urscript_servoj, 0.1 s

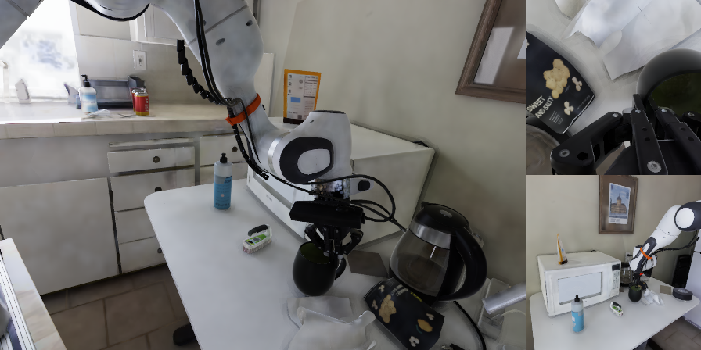R joints -10 40 -16 -106 0 154 -38, 601 -307 105, 6 -20 -98, -25 94 -21, 8. Camera 69 -517 526, 71 60 -38, 67 -74 9
servoj([-0.1829, 0.6968, -0.2707, -1.8531, 0.0029, 2.6872, -0.6560])
rq_move(231)

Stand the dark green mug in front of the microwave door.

servoj([-0.1727, 0.6617, -0.2796, -1.8682, -0.0034, 2.6628, -0.6554])
rq_move(255)
